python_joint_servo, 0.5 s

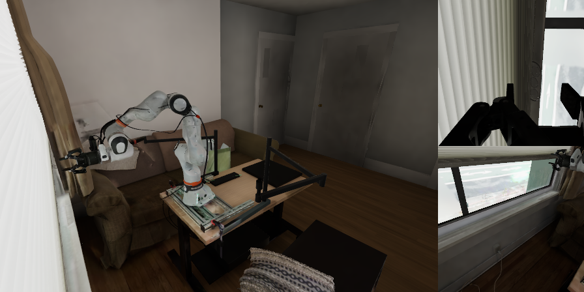R joints 11 -5 -31 -135 150 135 109, 647 -171 700, 100 1 1, 1 0 -100, 56. Camera 614 1090 1161, -57 -75 -35, -79 61 0
arm.servo_j([0.197, -0.080, -0.549, -2.355, 2.614, 2.363, 1.910])
arm.gripper.move(0.056)

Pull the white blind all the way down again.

arm.servo_j([0.207, -0.013, -0.545, -2.283, 2.652, 2.388, 1.913])
